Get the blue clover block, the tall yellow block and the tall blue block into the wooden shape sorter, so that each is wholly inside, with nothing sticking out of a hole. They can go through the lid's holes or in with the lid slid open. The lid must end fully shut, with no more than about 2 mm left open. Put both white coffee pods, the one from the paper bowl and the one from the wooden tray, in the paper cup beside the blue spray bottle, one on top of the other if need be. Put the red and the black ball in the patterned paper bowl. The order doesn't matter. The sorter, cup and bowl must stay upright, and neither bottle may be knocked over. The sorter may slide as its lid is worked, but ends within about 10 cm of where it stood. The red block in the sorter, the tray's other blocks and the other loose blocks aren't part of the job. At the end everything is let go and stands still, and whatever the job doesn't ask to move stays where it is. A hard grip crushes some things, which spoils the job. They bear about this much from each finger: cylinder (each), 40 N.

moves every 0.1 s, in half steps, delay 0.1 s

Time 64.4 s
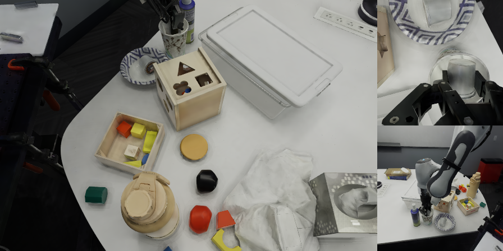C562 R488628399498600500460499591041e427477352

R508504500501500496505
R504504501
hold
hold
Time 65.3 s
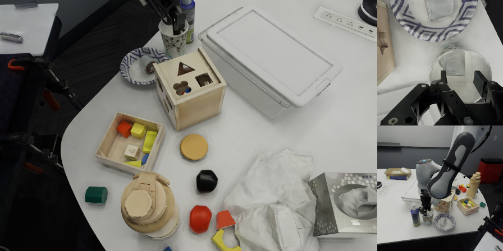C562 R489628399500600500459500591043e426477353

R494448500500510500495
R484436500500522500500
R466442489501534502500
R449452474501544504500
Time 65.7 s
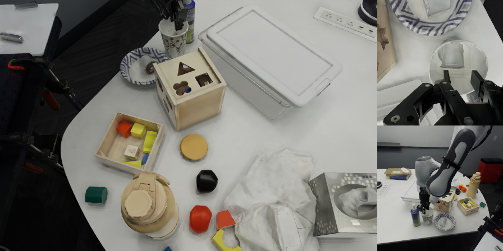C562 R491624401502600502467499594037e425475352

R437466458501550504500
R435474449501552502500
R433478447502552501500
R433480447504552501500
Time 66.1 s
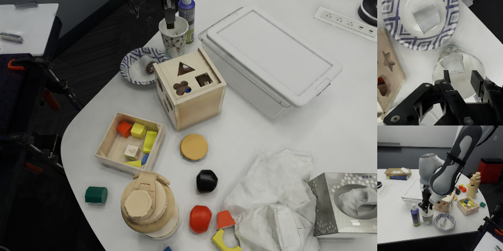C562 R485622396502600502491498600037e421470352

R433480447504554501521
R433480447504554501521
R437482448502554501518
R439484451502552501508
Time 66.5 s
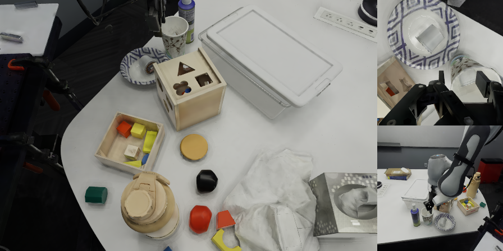C562 R478622390502600503518496598059e418467352

R442490455504552499500
R445496458504552499500
R450502462504554499500
R453508465504554501500
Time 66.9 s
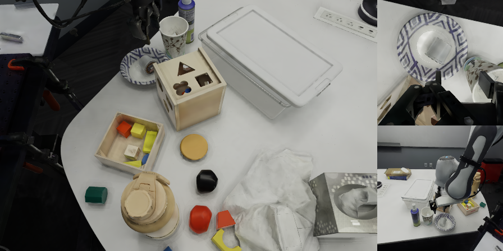C562 R473624384504600504543494590059e416465352

R460514471504554501500
R465520476504554501500
R472526480502550501500
R477532486502544501500
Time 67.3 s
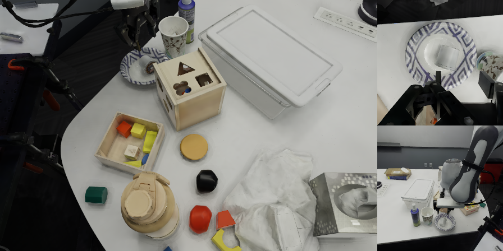C562 R469626381506600505565492575059e416466353

R480532489502536501500
R484524491502526501500
R488520493502520501500
R488518497502518501500
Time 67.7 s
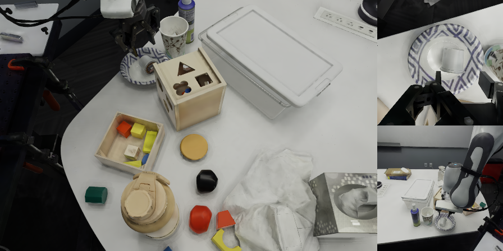C562 R468630379507600505576492565059e418468355

R490518499502520501500
R489520503501520502500
R490520506501518502500
R492516506501512502500
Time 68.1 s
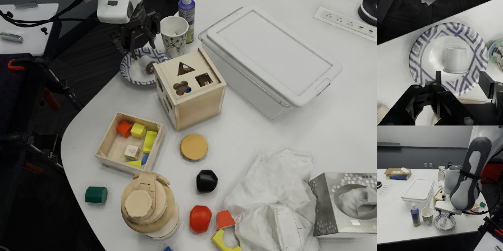C562 R468633379508600504581491558059e419470357

R495510505502508501500
R495506503
R493504502
R493502504
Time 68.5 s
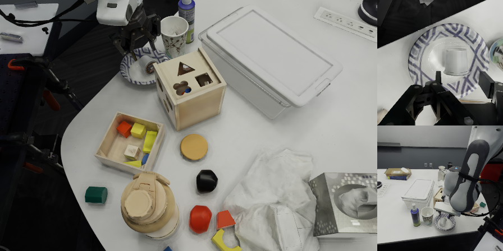C562 R468634379508600504582491556059e419471357

R493502504
R493502504
R493502504
R496500501
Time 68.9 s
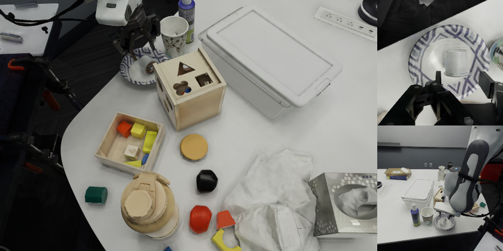C562 R467634379508600504583491555059e419471357

hold
hold
hold
hold
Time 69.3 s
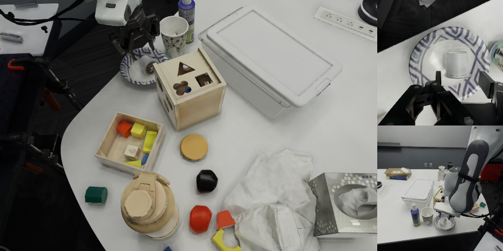C562 R467634379508600505583491554059e419471357

hold
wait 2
R500516500
R502534501500494500500
R502548501500494500500
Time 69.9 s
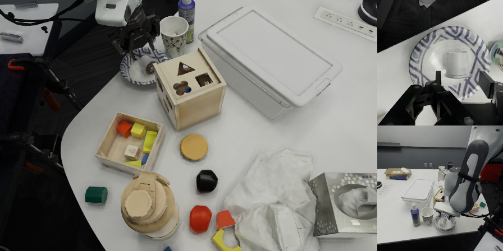C562 R467635379507600505583491555059e420472357

R506556502500494500500
R510554503
R514548504500494500500
R513534506
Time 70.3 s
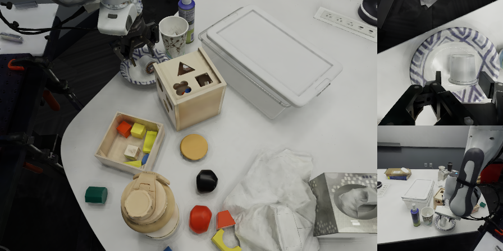C562 R466641379507600505582492556059e423477358

R513526506
R511524505
R509524505
R509526505500494500500
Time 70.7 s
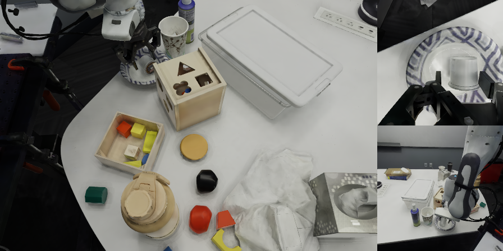C562 R467644379507600505582492557059e425480358

R509528505
R509522505
R510516503
R508512502
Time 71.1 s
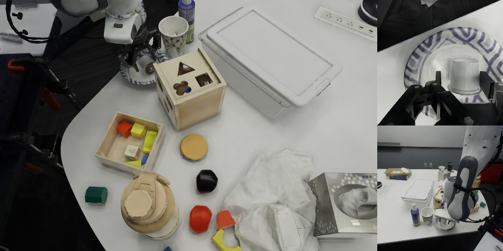C562 R467647379507600505581492558059e426482359

R508508502
R508506502
R507506504
R506506502
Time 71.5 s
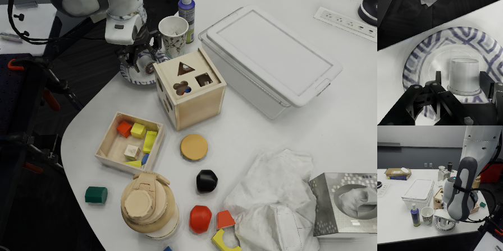C562 R467647380507600505581492558059e427483359

R504504501
hold
hold
hold
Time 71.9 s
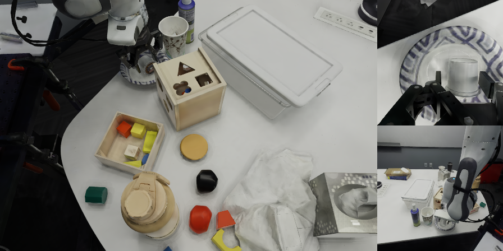C562 R468648380507600505580492559059e427483359

hold
hold
R498498499500502500460
R498498499500502500460
R498498499500502500460
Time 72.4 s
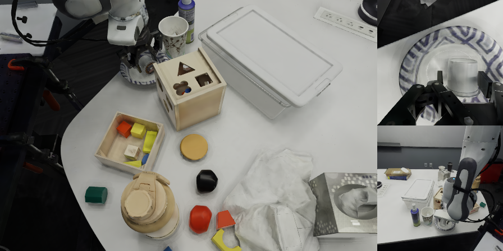C562 R468648380507600505580491559044e427483359

R498498499500502500460
R498498499500502500460
R498498499500502500460
R498480499500502500460
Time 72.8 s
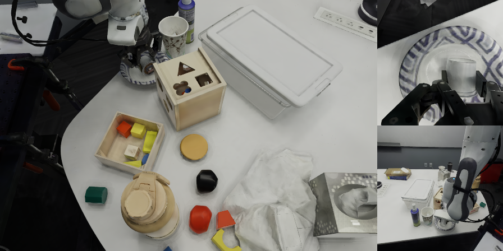C562 R468648380507600505580491559043e427483359

R498462499
R498422499500506500490
R496386499500512500490
R492354498498518501490
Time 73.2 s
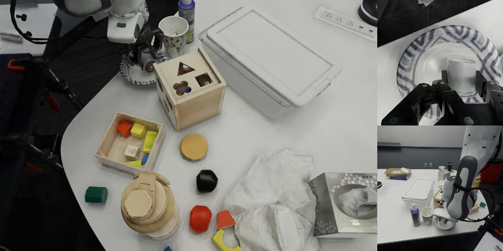C562 R470643381509599506582490557043e424478358

R486332496497524503490
R492334508498528506490
R497342520500532506490
R510382534501532504490
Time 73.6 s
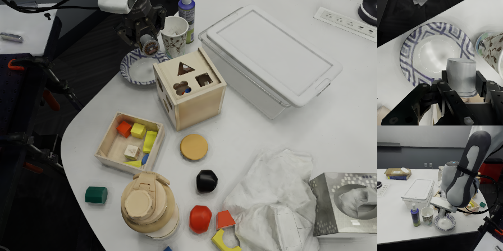C562 R473622382510599504588490547043e413465358

R524420544501530504490
R536466551501526504490
R546496554499522504490
R541508542499516504490
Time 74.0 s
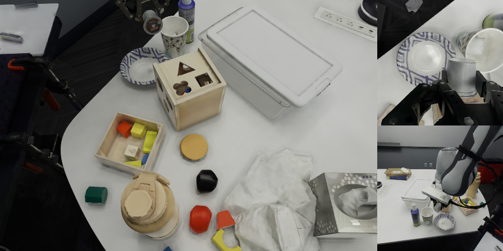C562 R477612389510599504593489534043e405460359

R540518537499512504490
R537522533499510504490
R535520532499510504490
R531516531499508504490
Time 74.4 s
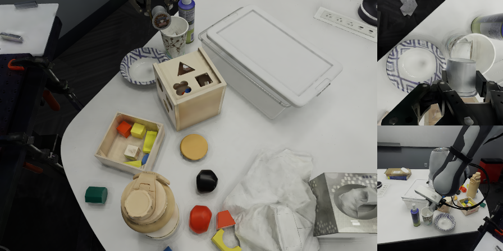C562 R482614393510599503595489529043e407463363

R526514528499508504490
R520510526499506504490
R519508524499506504490
R517508523499506504490
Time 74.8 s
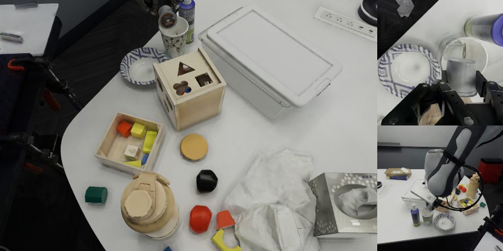C562 R486615395510599502596490527043e408466365

R517508523499506504490
R515508523499504504490
R509506519
R507504514
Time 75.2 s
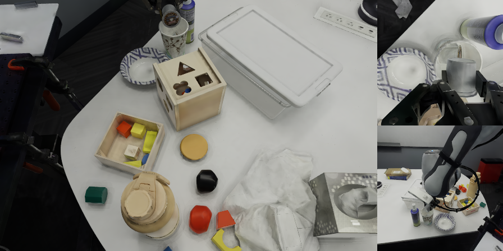C562 R488616397510599502596490525043e409468366

R501502511
R500502508
R500500508
R500500508
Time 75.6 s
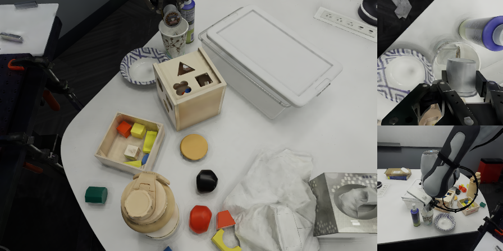C562 R488616398510600502596490525043e409468367

R500500508
R500500506
hold
hold
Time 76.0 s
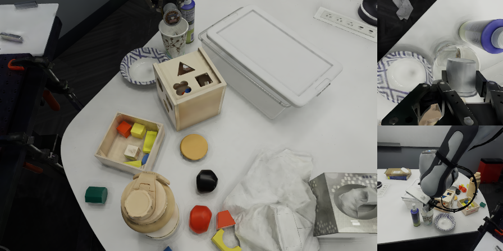C562 R488616399509600502597491524043e409469368

hold
hold
hold
hold
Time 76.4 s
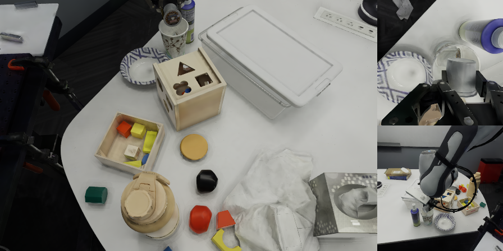C562 R488617399508600501597491524043e409469368

hold
R499510496
R500520492
R500532492
R502540492
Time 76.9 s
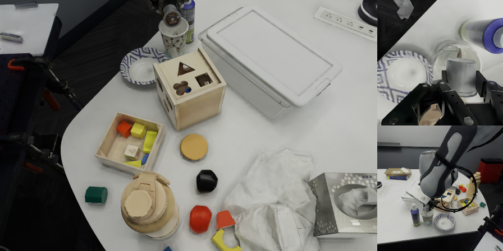C562 R488618398508600501597492524043e410470368

R505540497
R507538504
R508528508
R508516508
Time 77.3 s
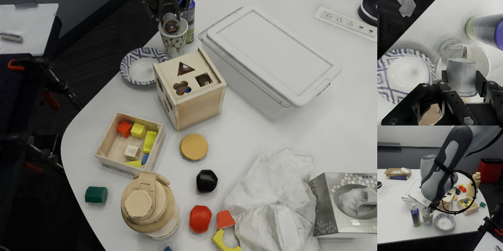C562 R487623396507600500597494525043e411472370

R508508508505500497490
R508504508505500497490
R506502508505500497521
R506502508505500497521
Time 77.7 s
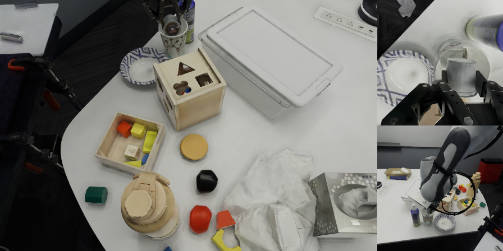C562 R488624397507600501597493525043e412474370

R505502505503500497521
R501502502503500497513
hold
hold
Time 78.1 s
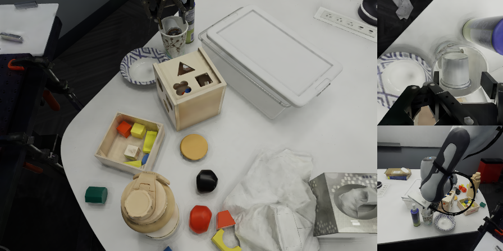C562 R489624398508600502597491524064e413474369

R497480497
R497460497
R501446473499500502500
R505434450499500504500
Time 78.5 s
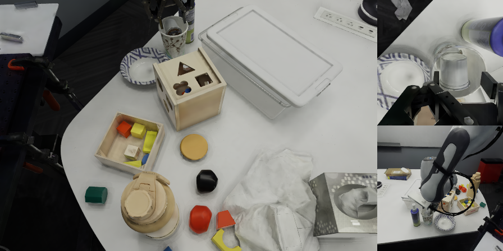C562 R490623398509600503597490524064e413473368

R505436421496500507500
R503442404497500512500
R501450397497500512500
R501456397497500512500
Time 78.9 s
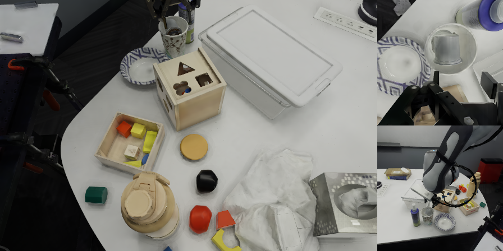C562 R494617387508600503597492524064e413469363

R500460399497498512500
R500464401497498512500
R501466403497498512500
R503468402497498512500
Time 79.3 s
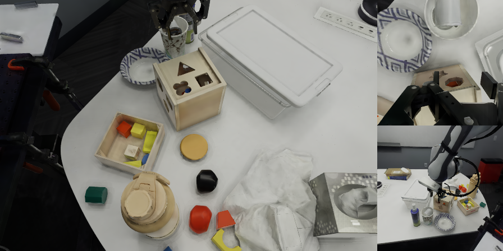C562 R497614373505600502597495523064e415466356

R505470402497498512500
R507472403497498512500
R511474404497498512510
R515478407497498512510
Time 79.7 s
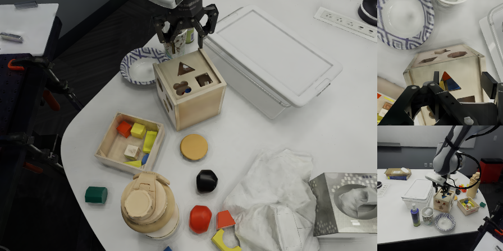C562 R500612359502600502597498523067e417465351

R518480408497496512507
R520482408497496512500
R521488406496498514500
R523494405494498513500
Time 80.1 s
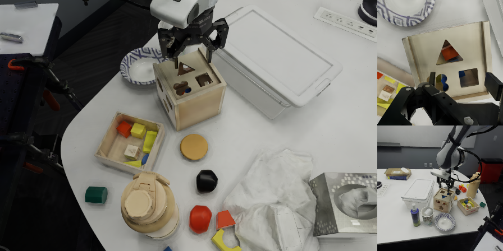C562 R503611346499600503597501523074e419465345

R524502403494498513500
R524512403494498513500
R522520402494496513500
R522526402494496513500
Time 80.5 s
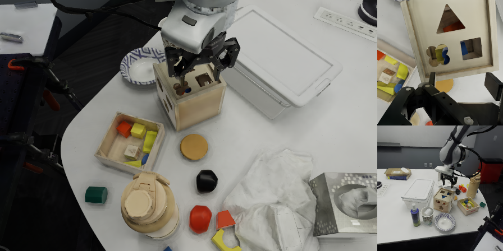C562 R507611332495600503597504523074e423468340

R519530404493498512500
R519534406493498512500
R516538409494498513500
R516542409494496513500
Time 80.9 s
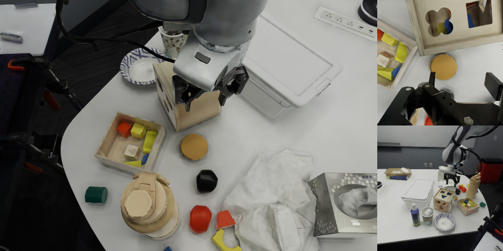C562 R509616319492600502597507523074e428473336

R514544409494496513500
R514546410495498511500
R515546411495498511500
R514544417495498511500
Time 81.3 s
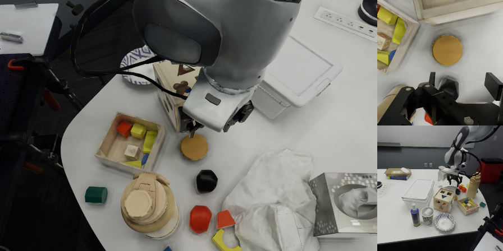C562 R511623306489599501597510523074e433480331

R512532439497498512500
R510526447497498512500
R510522455497496510500
R509518457495496509500
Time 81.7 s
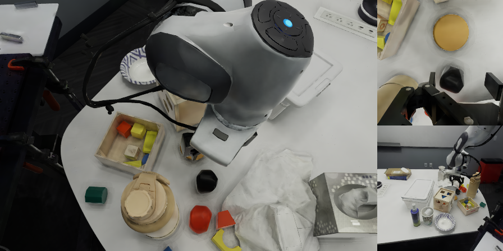C562 R512629297487599501596513523074e437486327

R506516460495498509500
R504510470495498509500
R503508472495498509500
R503504474495498509500
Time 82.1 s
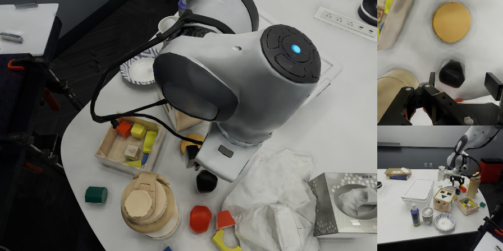C562 R513632293486599501596514523074e439489325

R501504473496496507500
R499504473496496507500
R499504473495498509500
R498504475495498509500
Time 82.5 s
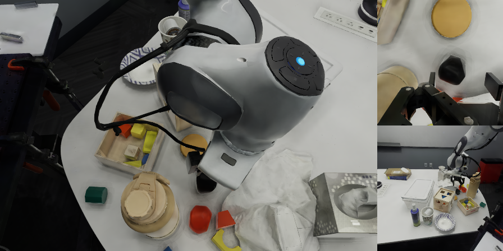C562 R514633291485599501596514523074e440491324

R499500479495498509500
R498498483496498507500
R497496487496496507500
R496494491496496507500
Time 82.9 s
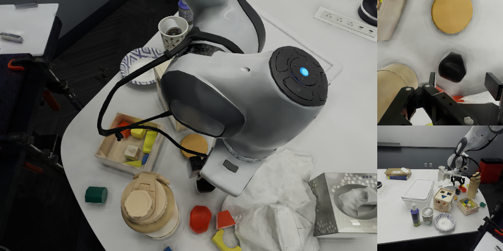C562 R514634289485599501596515523074e440493323

R496492491496498507500
R494492490496498507500
R496494491497500505500
R496496491
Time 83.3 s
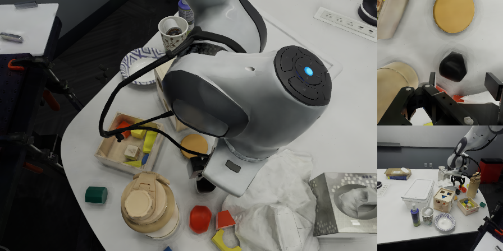C562 R514633289483598500595517525074e440493323

R498498493
hold
hold
hold
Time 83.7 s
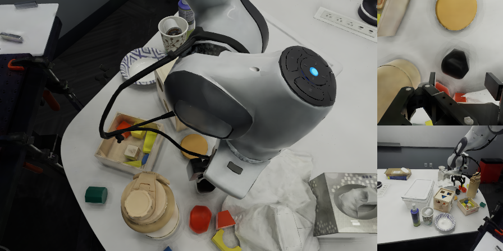C562 R514633288482598500595518524074e440493323

hold
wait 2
R499514502
R498530499
R494550498
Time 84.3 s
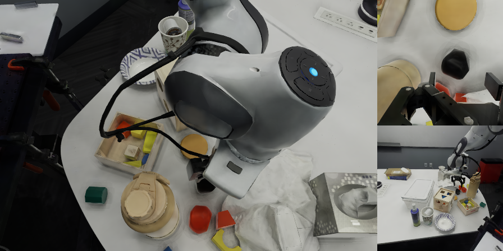C562 R513634288481598500595518524074e441494323

R494564498
R496572499
R500576500
R503570503502500494500
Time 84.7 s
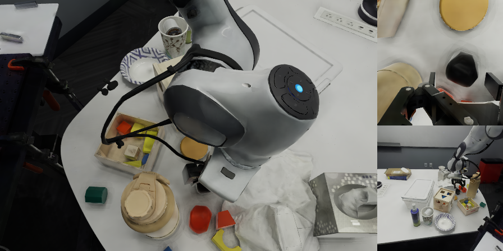C562 R510643287479598498595521524074e442499323

R507562504502500492500
R511542505504502493500
R514524504504502493500
R515510504506504493460
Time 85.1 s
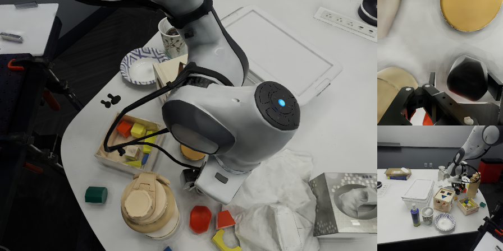C562 R509650287478598496594522525074e443504323

R515504506506504491460
R512502507506504493460
R510504509506504493460
R508504508506502493460
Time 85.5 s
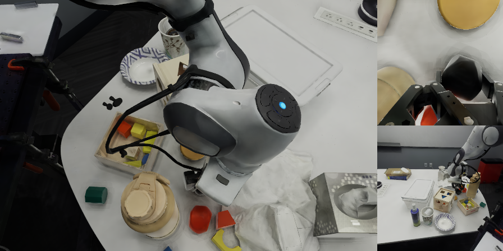C562 R510650287479598497595521524058e444505323

R506504508503502495460
R504484507503500497460
R502466509
R506430524501500496490
